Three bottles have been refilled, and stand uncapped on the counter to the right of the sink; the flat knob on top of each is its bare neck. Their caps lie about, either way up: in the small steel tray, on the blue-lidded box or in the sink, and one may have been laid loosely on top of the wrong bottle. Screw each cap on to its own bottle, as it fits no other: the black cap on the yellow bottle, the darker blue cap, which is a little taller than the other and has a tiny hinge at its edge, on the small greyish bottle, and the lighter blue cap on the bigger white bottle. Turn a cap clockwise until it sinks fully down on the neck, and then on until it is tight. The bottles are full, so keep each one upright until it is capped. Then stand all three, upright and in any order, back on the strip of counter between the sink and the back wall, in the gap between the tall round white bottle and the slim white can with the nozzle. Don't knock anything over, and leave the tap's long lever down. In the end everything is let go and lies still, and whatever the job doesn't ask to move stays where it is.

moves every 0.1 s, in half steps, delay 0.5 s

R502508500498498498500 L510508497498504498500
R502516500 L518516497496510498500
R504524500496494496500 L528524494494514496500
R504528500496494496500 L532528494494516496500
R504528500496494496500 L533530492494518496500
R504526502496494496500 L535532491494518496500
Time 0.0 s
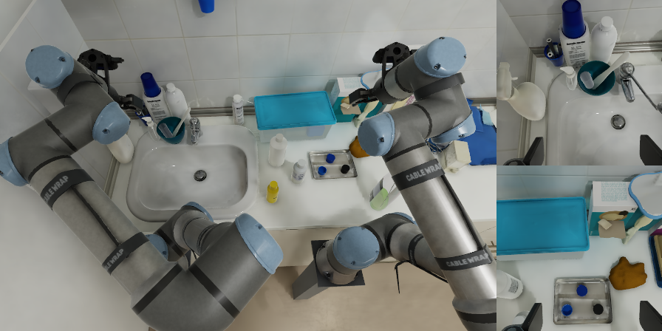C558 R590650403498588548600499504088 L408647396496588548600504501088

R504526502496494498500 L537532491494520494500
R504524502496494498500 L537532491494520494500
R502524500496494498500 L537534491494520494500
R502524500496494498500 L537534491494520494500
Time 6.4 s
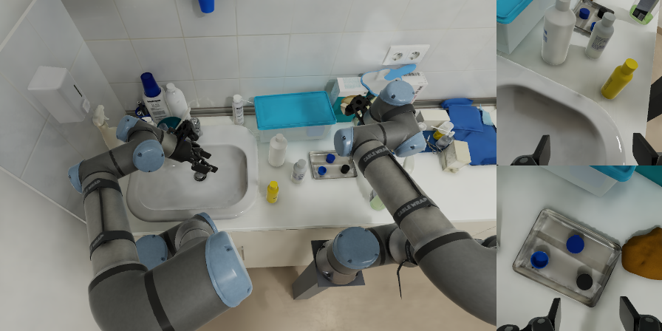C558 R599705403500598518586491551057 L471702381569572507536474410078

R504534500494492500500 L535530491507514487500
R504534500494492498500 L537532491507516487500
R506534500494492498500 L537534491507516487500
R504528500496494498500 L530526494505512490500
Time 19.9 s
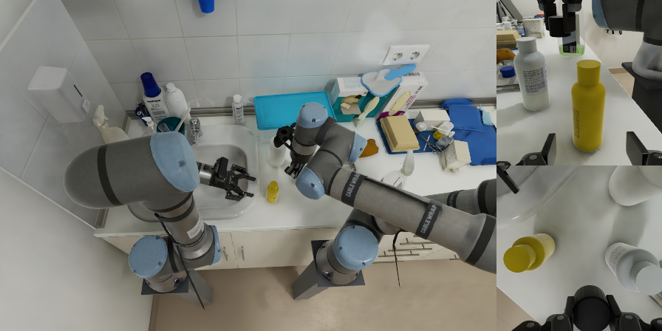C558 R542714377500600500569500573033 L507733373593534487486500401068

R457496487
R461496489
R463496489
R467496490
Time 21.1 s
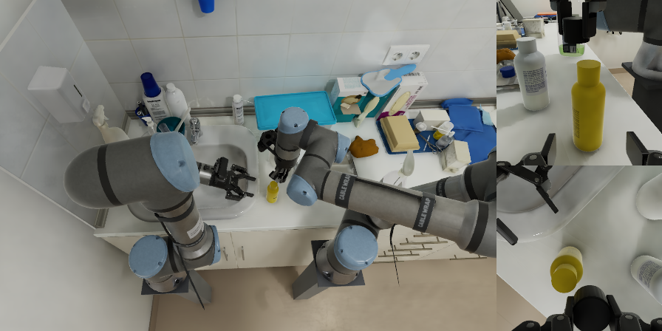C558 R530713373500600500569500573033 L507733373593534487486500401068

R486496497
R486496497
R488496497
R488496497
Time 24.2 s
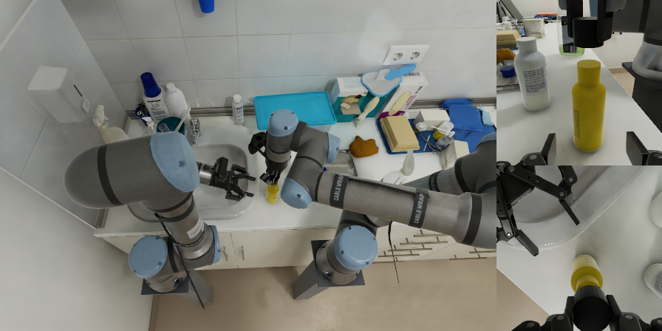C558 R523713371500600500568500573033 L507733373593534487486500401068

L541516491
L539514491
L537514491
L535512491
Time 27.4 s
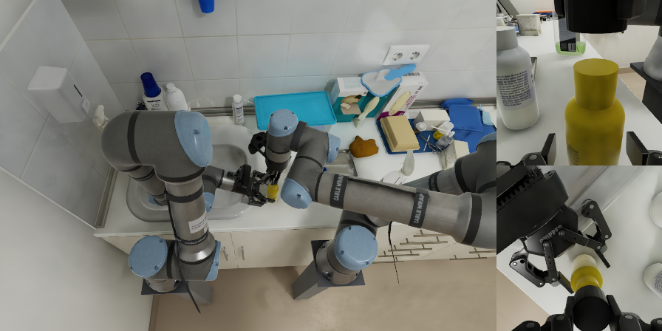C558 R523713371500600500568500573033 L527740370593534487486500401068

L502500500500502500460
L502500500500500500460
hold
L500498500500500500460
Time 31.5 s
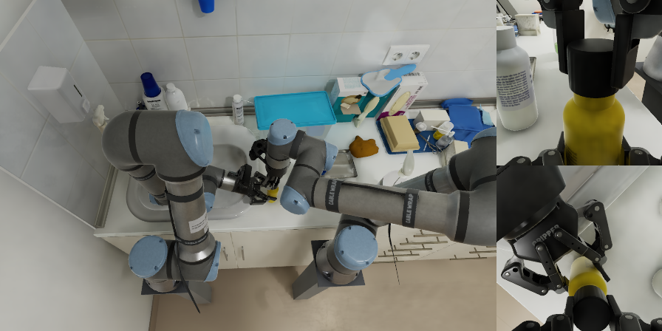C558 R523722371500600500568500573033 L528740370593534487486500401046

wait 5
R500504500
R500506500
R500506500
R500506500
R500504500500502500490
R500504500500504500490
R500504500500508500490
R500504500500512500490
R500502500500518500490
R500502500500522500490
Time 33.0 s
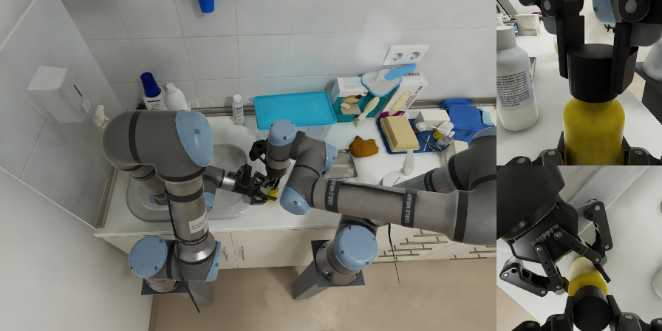C558 R523723371500600500569500573033 L528740370593534487486500401046

R500502500500532500490
R500502500500538500490
R500502500500544500490
R500500500500500500490
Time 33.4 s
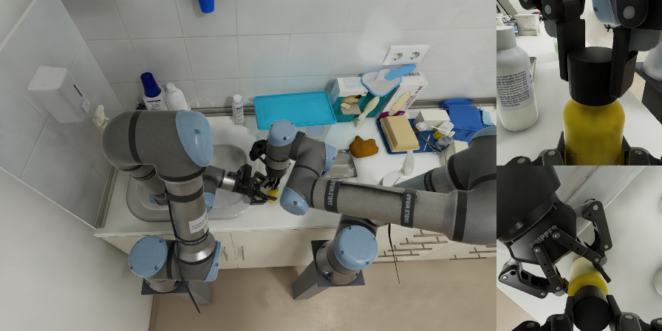C558 R523723371500600500571500570033 L528740370593534487486500401046

R500500500500500500490
R500500500500492500490
hold
R500500500500490500490
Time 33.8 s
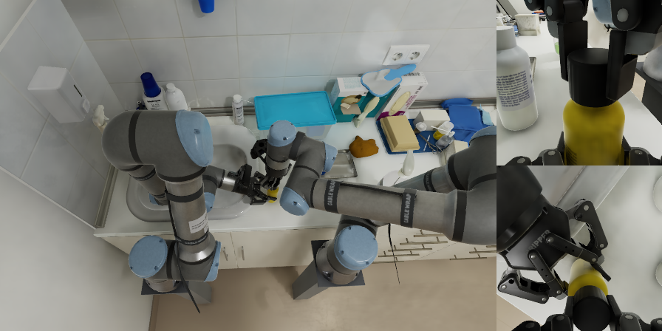C558 R523723371500600500580500560033 L528740370593534487486500401046

R500500500500482500490
R500500500500476500490
R500500500500470500490
R500502500500474500490
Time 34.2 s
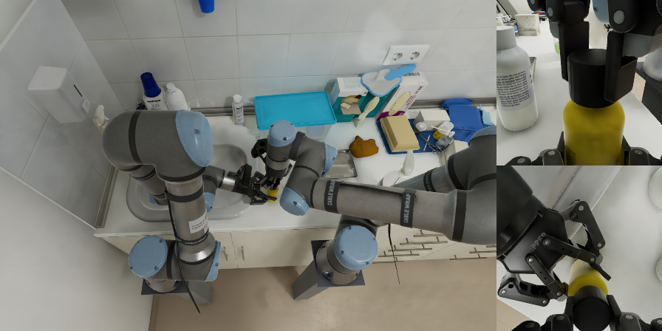C558 R523723371500600500580500559033 L528740370593534487486500401045

R500502500500478500490
R500502500500486500490
R500502500500492500490
R500502500500500500490
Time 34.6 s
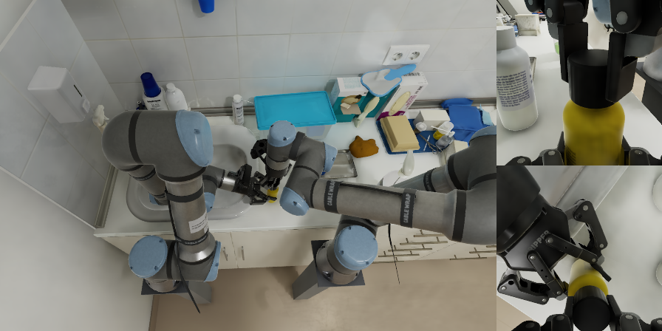C558 R523724371500600500576500565033 L528740370593534487486500401045

R500502500500506500490
R500502500500518500490
R502502500500530500490
R502502500500540500490
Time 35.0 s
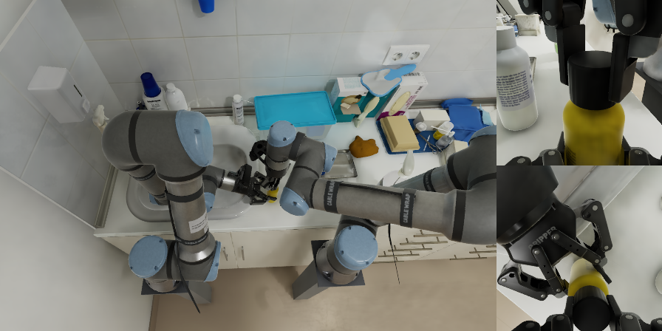C558 R523724371500600500570500571033 L528740370593534487486500401045

R502502500500546500490
R500500500500548500490
R500500500500550500490
R500500500500550500490
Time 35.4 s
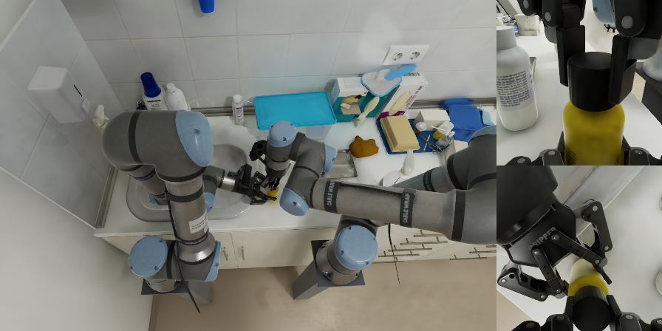C558 R523724371500600500573500568033 L528740370593534487486500401045

R500502500500550500490
R500502500500550500490
R500502500500550500490
R500502500500550500490
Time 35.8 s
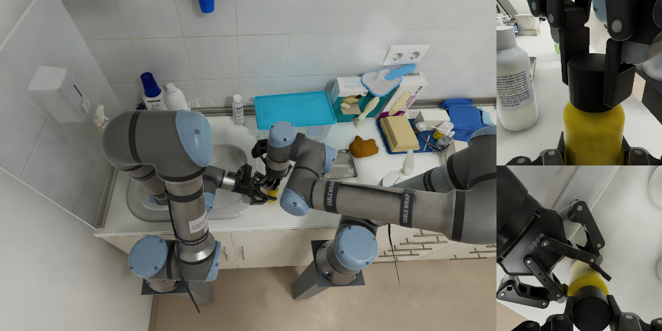C558 R523724371500600500585500553033 L528740370593534487486500401045

R500502500500550500490
R500502500500550500490
R500502500500550500490
R502502500500550498490
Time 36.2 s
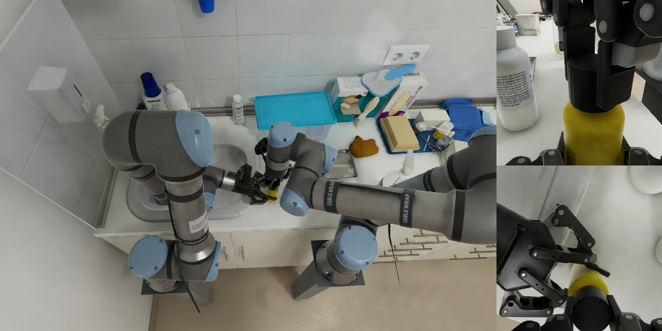C558 R523724371499600500594500535033 L528740370593534487486500401045

R502500498500550498490
R502500498500550498490
R502500498498550498490
R502498498498550500490
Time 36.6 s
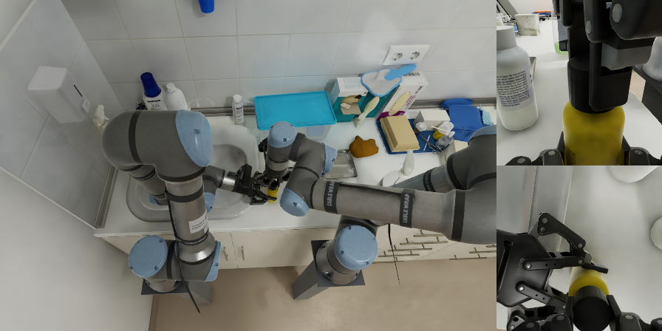C558 R523724371499600501599501515033 L528741370593534487486500401045

R500498500498550500490
R500498500500552500490
R500498500500552500490
R500498500500552500490
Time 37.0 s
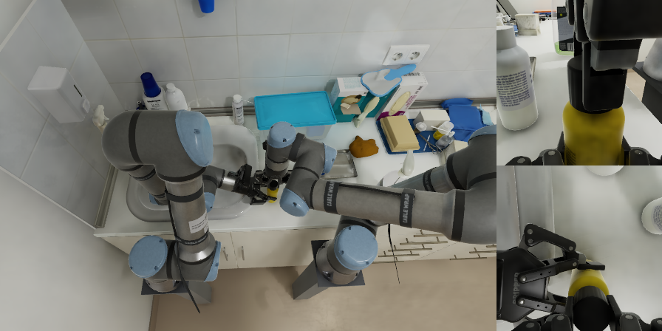C558 R523724371500600501600500494033 L528741370593534487486500401045

R500498500500550500490
R500498500500550500490
R500498500500550500490
R500498500500550500490
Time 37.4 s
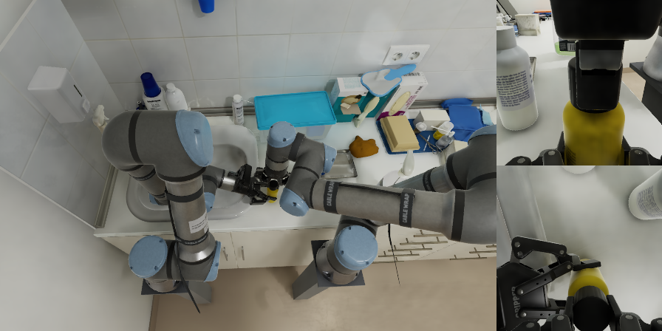C558 R523724371500600500596500471033 L528740370593534487486500401045

R500498500500550500490
R500500500500550500490
R500500500500500500490
R500500500500500500490
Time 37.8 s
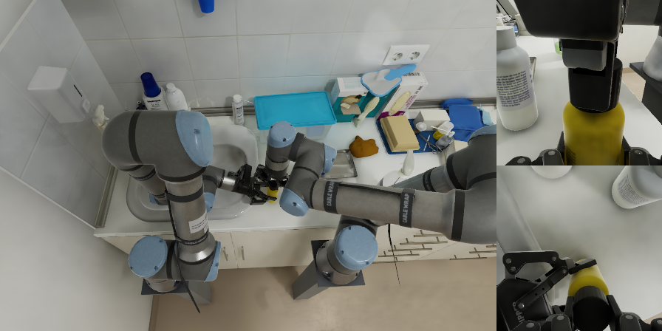C558 R523724371500600500589501454033 L528740370593534487486500401045

R500500500500492500490
hold
R500500500500502500490
R500498500500508498490
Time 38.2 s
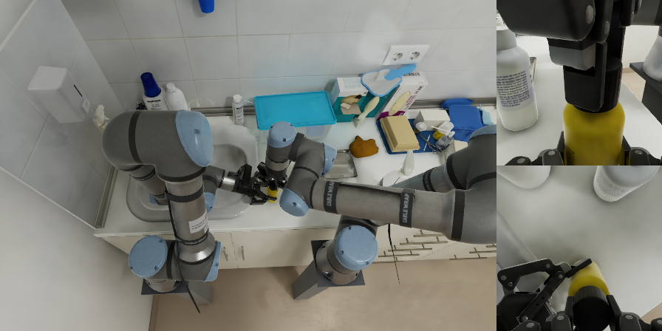C558 R523724371500600500578500438033 L528740370593534487486500401046

R500498500500510498490
R500496500500512498490
R500496500500512498490
R500496500500514500490
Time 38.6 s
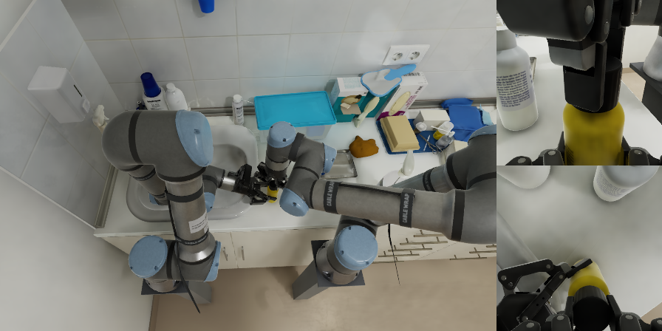C558 R523724371500600500580501440033 L528740370593534487486500401045

R500496500500516500490
R500496500500518500490
R498496500500514500490
R498496500500510500490
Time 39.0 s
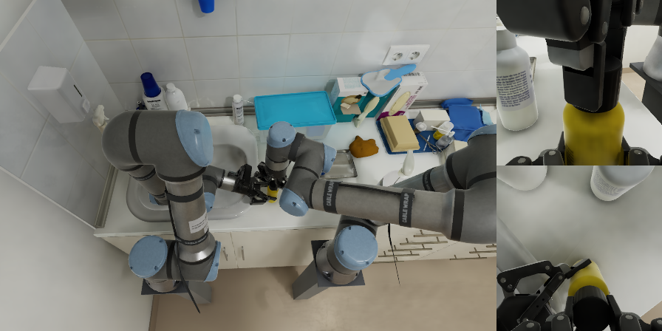C558 R523724371500600500578500437033 L528740370593534487486500401045

R498496500500506500490
hold
hold
hold
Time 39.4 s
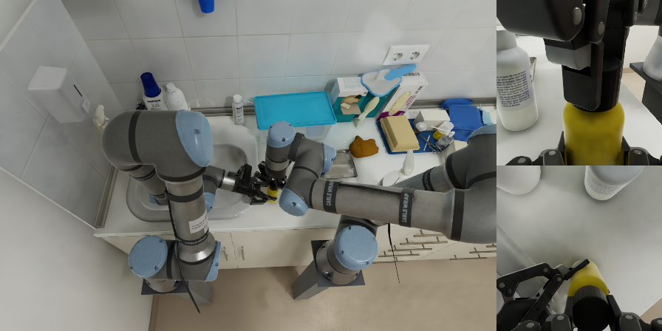C558 R523724371501600500574500433033 L528740370593534487486500401045

hold
hold
hold
L500502498500500500525
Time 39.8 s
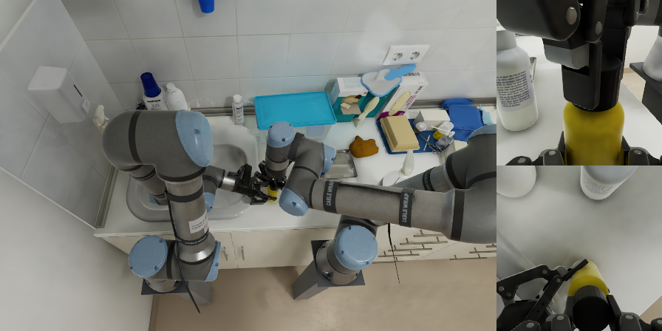C558 R523724371501600500572500431033 L528740370593534487486500401045

L500502498500500500525
L500502498500500500525
L500502498498500502525
L500502498498500502524
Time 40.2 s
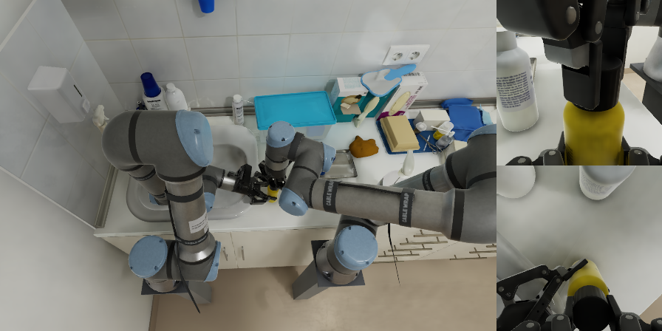C558 R523724371501600500572499430033 L528740370593534487486500401045

R504504500 L500502500500500500508
R504504500
R504504500
R504504500
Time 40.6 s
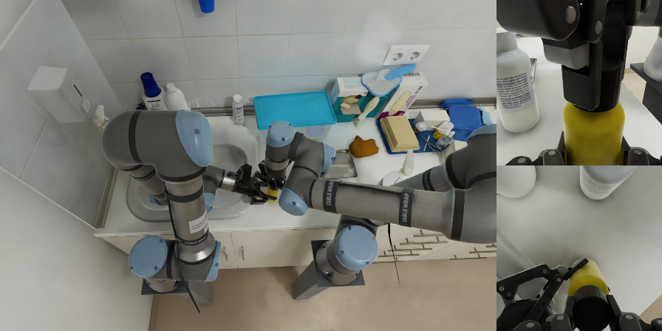C558 R523723371500600500572500431033 L528740370593534487486500401061

R504504500
hold
hold
hold
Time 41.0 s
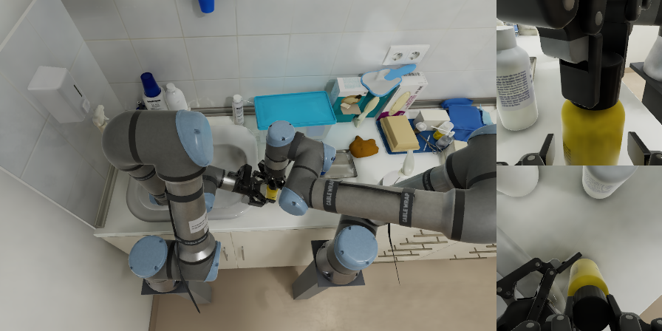C558 R522723371500600500572500431033 L528740370593534487486500401069

L492496501
L484494501
L478490504
L472488504
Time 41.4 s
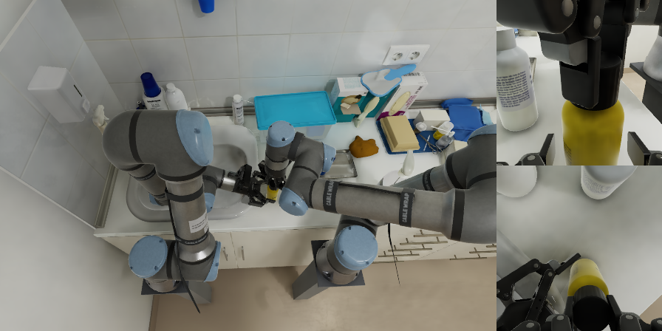C558 R523724371501600500572500431033 L528740370593534487486500401069

L468488504
L466488504
L462488505
L458486505
L462488505
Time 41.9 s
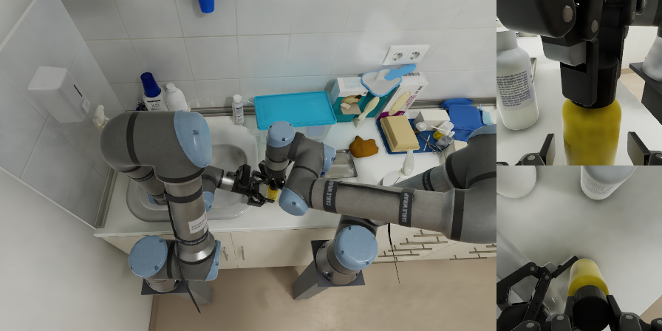C558 R523724371501600500572500431033 L526740370593534487486500401069

L460486505
L458486505
L462488505
R498488502 L464490505
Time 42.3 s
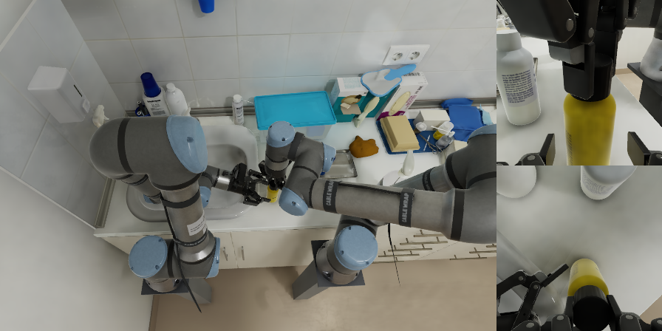C558 R523724371501600500572500431033 L522738371593534487486500401069

R496476504500502500490 L468492502
R496464504500504500490 L470492502
R496456506 L470492502
R496460506500506500490 L474494502
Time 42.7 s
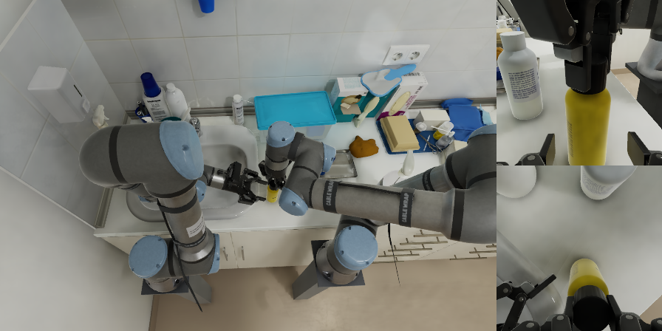C558 R523724371501600500572500431033 L517737371593534487486500401069

R491470515500512500490 L474494502
R486478523500518502490 L472496500
R480486531500524502490 L470496500
R478490536500528500490 L468496500
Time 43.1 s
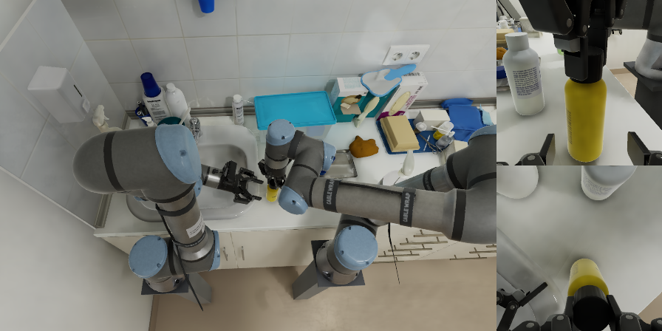C558 R523721371501600500572500430033 L514736371593534487486500401069

R480494531500524500490 L474498500
R478496534500526500490 L472498500
R478498534500526500490 L472498500
R477498538500530500490 L470496500
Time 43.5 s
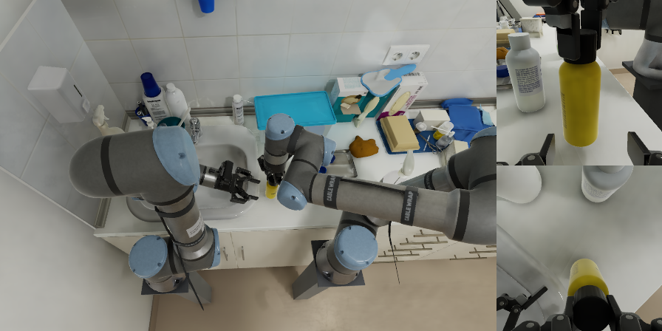C558 R521717373500600500568500426033 L510736371593534487486500401069

R475498540500530500490 L468496500
R480498533500526500490 L474496500
R478498534500524500490 L476498500498502502500
R478498536500526500490 L480498499
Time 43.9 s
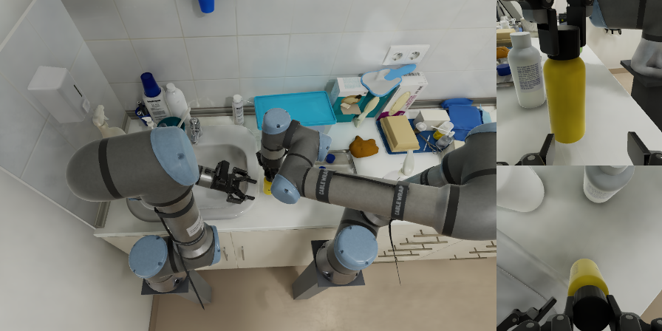C558 R519717377500600500559500420033 L507735371593534487486500401069

R477498538500526500490 L480498499
R475500540500528500490 L480498499498502500500
R476500536500526500490 L482498501
R477500538500526500490 L486498501496502500500
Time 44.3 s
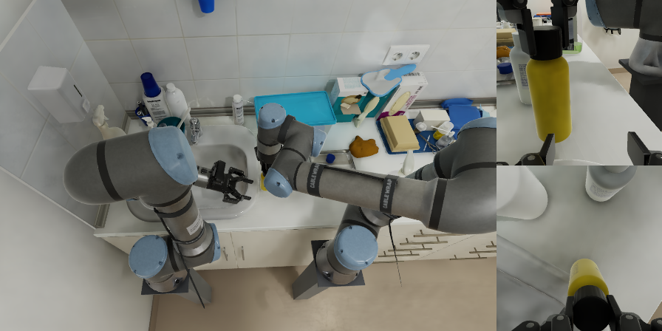C558 R516716381500600500550500413033 L504735371593534487486500401069

R477500538500526500490 L488500501
R475498540500526500490 L490500501496502500500
R475498542500526502490 L490500499496504500500
R475498542500526502490 L490500499
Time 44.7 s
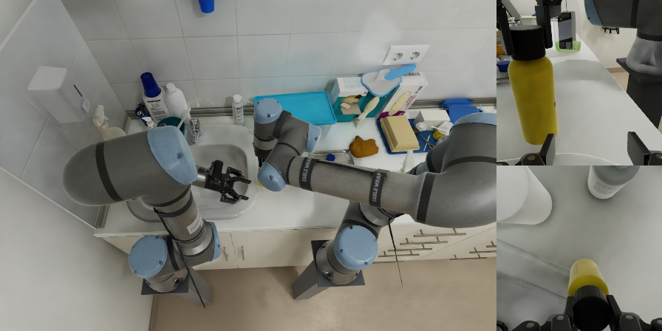C558 R513716386501600500540500408033 L501735371593534486485499401069

R475500542500526500490 L490500499496504500500
R473500542500526500490 L490500499
R473500544500526500490 L490500501494504500500
R473500544500524500490 L490502501494502498500
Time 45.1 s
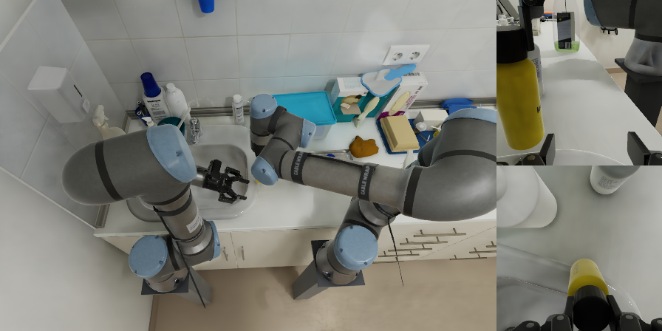C558 R511716390501600500530500405033 L500735371593534485485498401069

R473500544500524500490 L490502501494502498500
R477500538500522500490 L492502501
R477500538500522500490 L492500501
R477500538500522500490 L490500501
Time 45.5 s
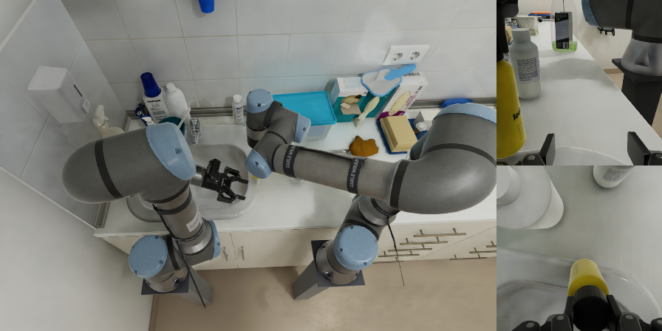C558 R508716395500600500520500402033 L499735371593533483483496402069

R477500540500522500490 L488500499502500502500
R477500542500522500490 L488500499
R475500544500522500490 L488502499
R475500544500522500490 L488502499
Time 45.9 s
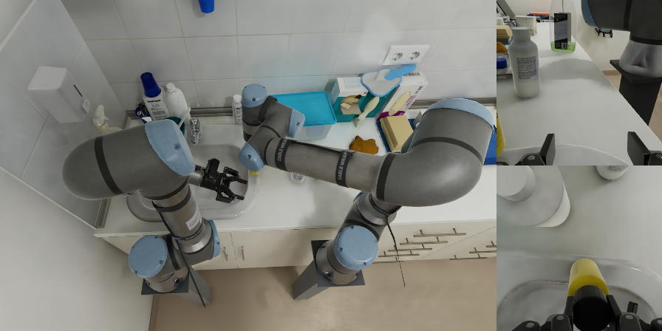C558 R504716400500600500510500400033 L498735371593532481482494402069

R475500544500522500490 L488502499502498500500
R475500542500522500490 L486500499
R473500542500522500490 L486500499504498500500
R473500542500520500490 L486500499
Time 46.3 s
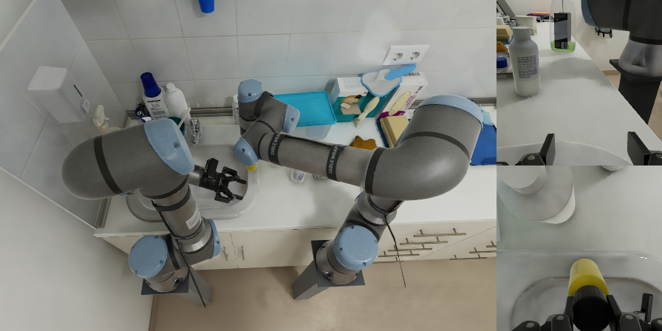C558 R502715404500600500501500400033 L497735371593533482482495402069

R473500542500520500490 L486500499
R473500542500520500490 L488502499504498502500
R477500538500518500490 L490502499
R474500536500518500490 L490502499
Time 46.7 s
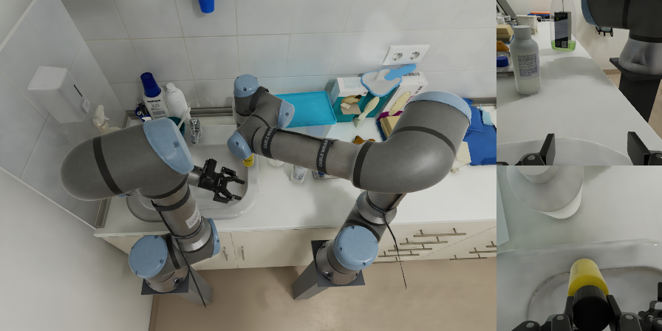C558 R498715410500600500492500400033 L495735371593533482483495402069

R474500536500518500490 L490500499504498502500
R473500538500518500490 L488500499
R471500538500518500490 L488500499
R471500540500518500490 L488500499504498500500
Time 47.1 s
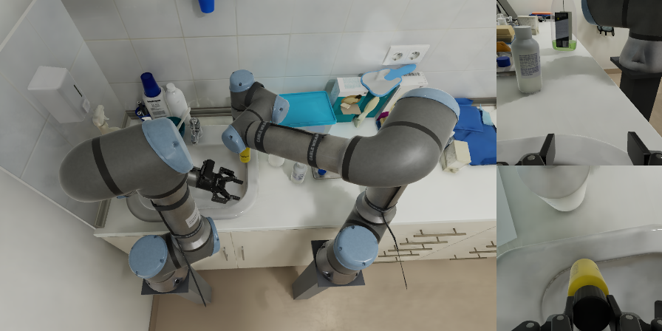C558 R495715415500600500484500401033 L494736371593533484484497401069

R471500540500520500490 L488502499
R471500540500520500490 L488502499
R476502532500516500490 L490502499502498500500
R476502532500514500490 L494500500
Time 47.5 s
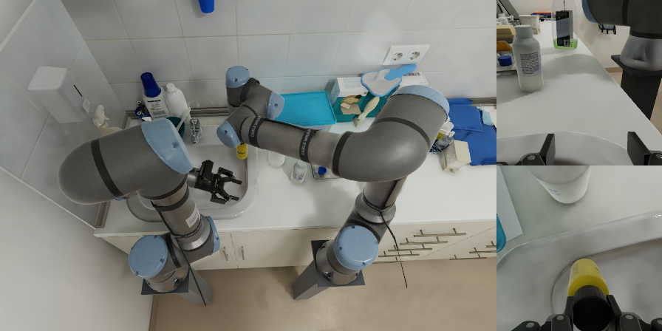C558 R492715419500600500476500403033 L493736371593534485484498401069

R474502530500514498490 L496500500
R472500532500516498490
R470500534500516498490
R469500536500516500490
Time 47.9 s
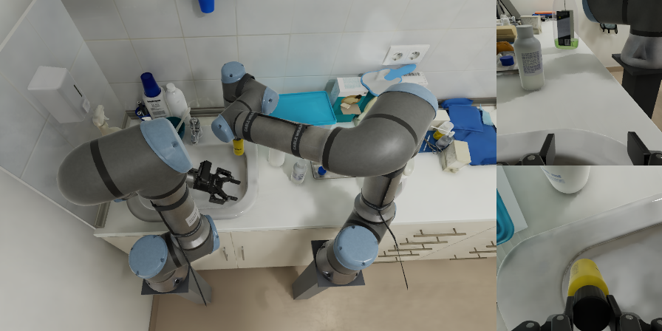C558 R488715423500600500469500405033 L491736371593534486485499401069

R469500538500516500490
R467502538500516500490
R469502536498516500490
R468502534498516500490
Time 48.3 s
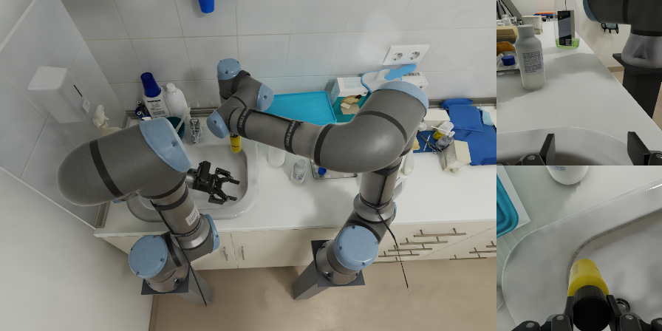C558 R485715427500600500463500407033 L491736371593534486486500401069

R468502534498516500490
R468500534500516500490
R469500536500516500490
R469500536500516500490
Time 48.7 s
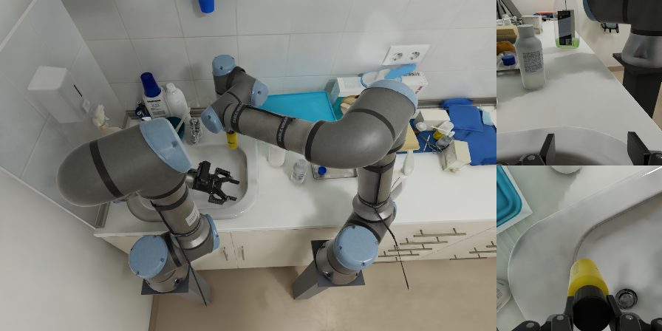C558 R481714431500600500457500410033 L491736371593534486486500401069

R469502538500516500490
R469502538500516500490
R470502534500514500490
R477502538500512500490
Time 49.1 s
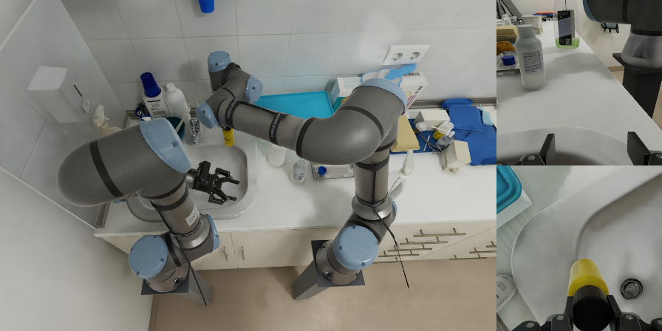C558 R477714436500600500451500413033 L491736371593534486486500401069

R481504539500510500490
R485504543500510500490
R487504547500510500490
R489506549500510500490
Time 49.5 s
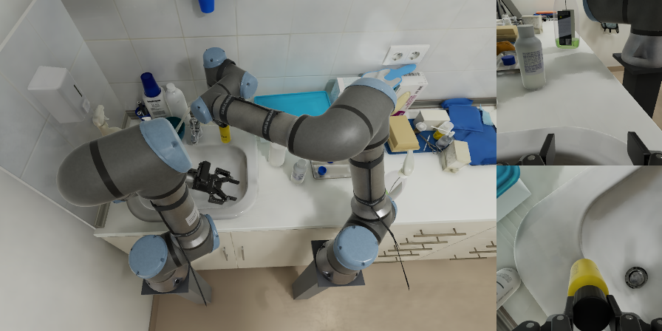C558 R473714440500600500446500416033 L491736371593534486486500401069

R489506549500510498490
R495506548500508498490
R501508548
R507508548
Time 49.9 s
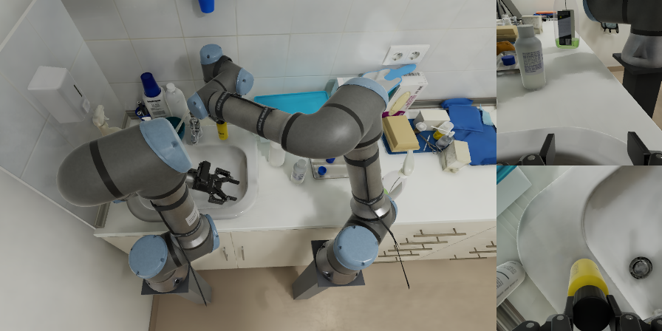C558 R471714445500600500442500418033 L491736371593534486486500401069

R510508549
R511508547
R513508547
R513510547
